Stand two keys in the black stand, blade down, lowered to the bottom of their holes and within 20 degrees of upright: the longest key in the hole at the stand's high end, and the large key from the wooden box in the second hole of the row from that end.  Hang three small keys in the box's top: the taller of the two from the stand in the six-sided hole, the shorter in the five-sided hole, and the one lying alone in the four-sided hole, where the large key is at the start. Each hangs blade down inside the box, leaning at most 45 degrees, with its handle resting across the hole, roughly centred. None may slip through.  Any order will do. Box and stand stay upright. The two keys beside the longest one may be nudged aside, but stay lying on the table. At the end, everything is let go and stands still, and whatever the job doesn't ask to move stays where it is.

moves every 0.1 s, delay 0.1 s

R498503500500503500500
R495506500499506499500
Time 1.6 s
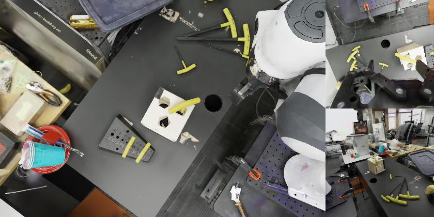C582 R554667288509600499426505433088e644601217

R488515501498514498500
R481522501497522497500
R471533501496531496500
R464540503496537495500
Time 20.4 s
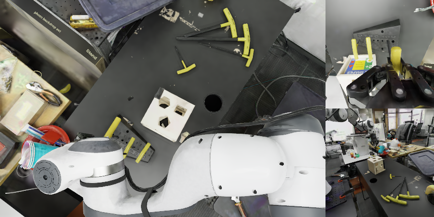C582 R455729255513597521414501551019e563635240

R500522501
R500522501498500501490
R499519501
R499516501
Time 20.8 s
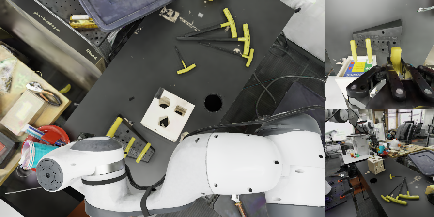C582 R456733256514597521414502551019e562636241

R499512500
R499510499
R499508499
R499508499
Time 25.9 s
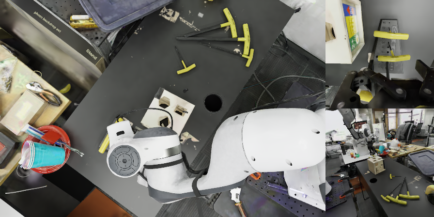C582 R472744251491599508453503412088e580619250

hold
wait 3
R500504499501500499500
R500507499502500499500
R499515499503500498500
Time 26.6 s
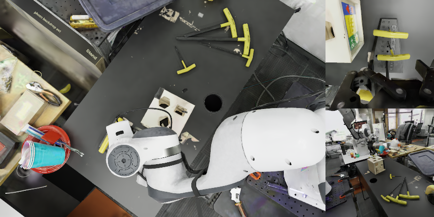C582 R472744251491599508453503412088e580620250

R498522499504500498500
R497524500503501498500
R497524502503502499500
R497518503
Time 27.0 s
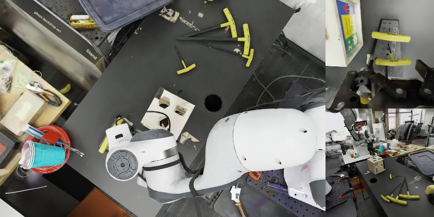C582 R472750250493599510455506411088e577622251

R497511504
R497505503
R497501503
R498499503
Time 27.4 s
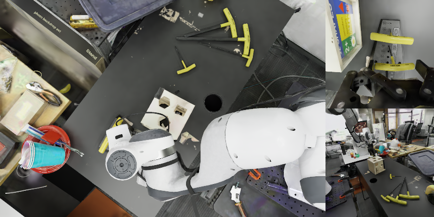C582 R471754250493599510455506411088e575624251

R498499502
R499500502
hold
hold
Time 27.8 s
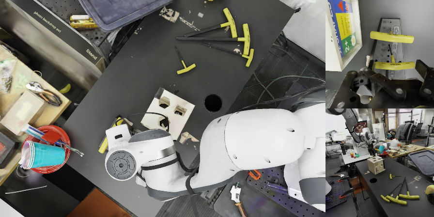C582 R471754251493599511454507411088e575625251

hold
R501498501
R501498501
R501498501
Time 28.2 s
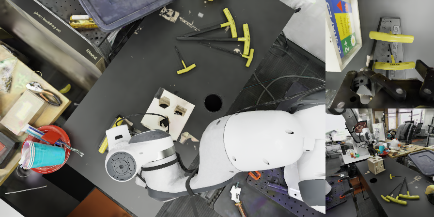C582 R471754251492599512453507412088e574625250

R501498501
R501498501
R501498500
R501499500
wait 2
R502500500
R502500500
R502500500
R502500500
R502500500
R502500500500499499460
R502500500500499499460
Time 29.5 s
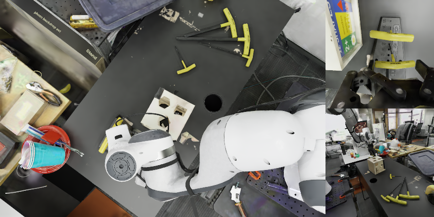C582 R470753251492599512453507412086e575624250

R502500500500499499460
R502501500500499499460
R502501500500499499460
R502501500500499499460
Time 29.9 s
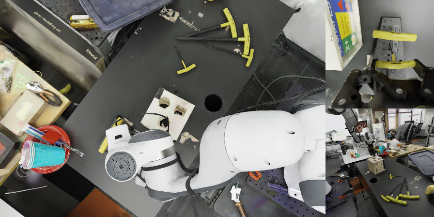C582 R470753251492599512453507412079e575624250

R502501500
R502501500
R502501500
R502501500
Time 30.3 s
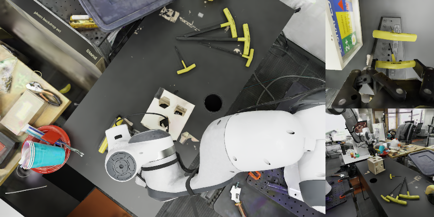C582 R470753251492599512454507412079e575624250

R502501500499501500490
R502500500
R503500500499501503490
R504500500499501504490
R504500500498501507490
R505499501498501509490
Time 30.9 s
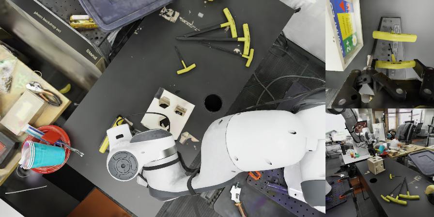C582 R471753251491599512454507411079e575624250

R504497501498501509490
R503495500498501509490
R502491500499501507490
R500487499500501506490
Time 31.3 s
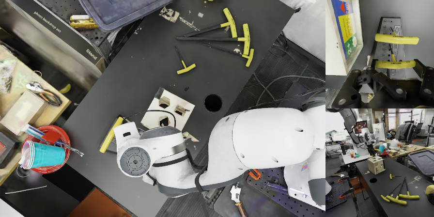C582 R473753252486598510454502411079e578621251

R498481499500501505490
R496477499500501504490
R495471499499502504490
R496468499499502503490
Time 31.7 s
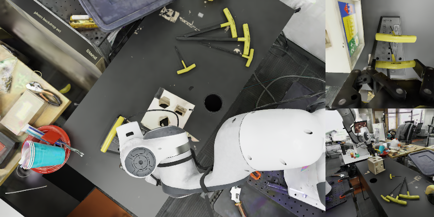C582 R474750252484598511454502411079e581619250

R499460501499505502490
R502453503498507501490
R507442510498512500490
R512435516498517500490
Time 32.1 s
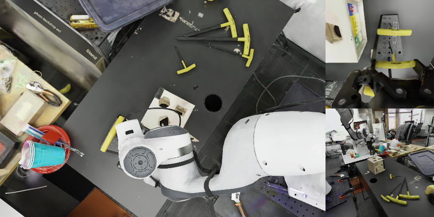C582 R474740253484598511450502413079e586615248

R519430526498522500490
R524429533498527500490
R531439543497531500490
R535450550496534501490
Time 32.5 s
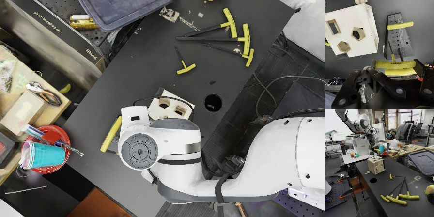C582 R481721263489598514433503426079e596608243

R538470557496534501490
R540486562496534501490
R536501556496530501490
R530509549496526502490
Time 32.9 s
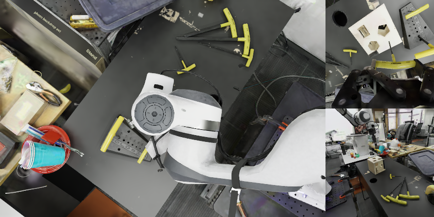C582 R494711281495599515413503451079e605604240

R518510533497519502490
R509507521497514503490
R498502508498509504490
R492500502498506504490
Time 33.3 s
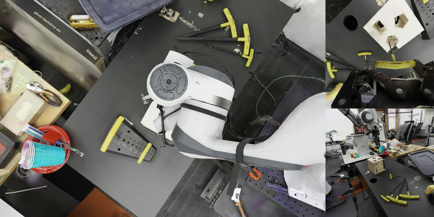C582 R504715293500599513405504468079e606604242

R489498499499504504490
R489498499499503504490
R489498499499503504490
R489498499499502504490
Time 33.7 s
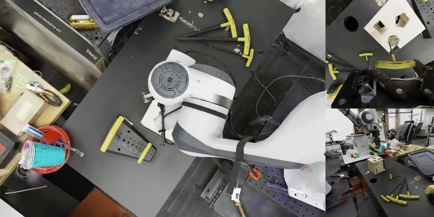C582 R504715293500599513405504470079e606604242

R489498499499502504490
R491498500499501503490
R494499500
R496500500
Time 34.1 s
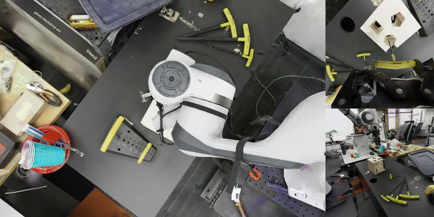C582 R502715293497599512404501472079e606604242

R497500500
R498500501
R498500501
R498500501
R499501501
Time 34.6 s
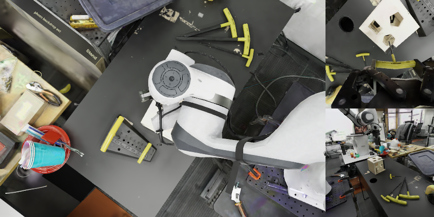C582 R501714293496599512404500472079e606604242

hold
hold
hold
hold
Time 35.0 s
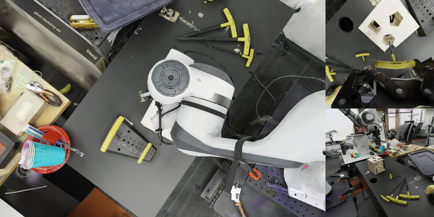C582 R501715293496599512404500472079e606604242

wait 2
R501502499
R501504499
R502513498
R502521497
R503533497
R504542497
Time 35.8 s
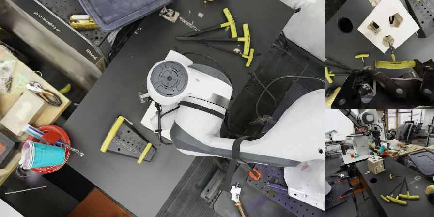C582 R501718292496599511404500471079e604605244

R505550497
R505554498
R504551498503500500490
R504547498
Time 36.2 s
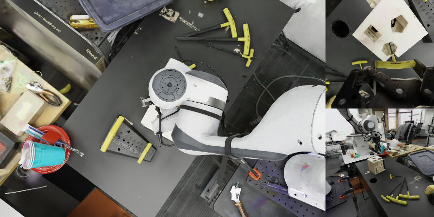C582 R501731291497599510404499472079e600607248

R503536499
R503527499
R503516500
R503509501
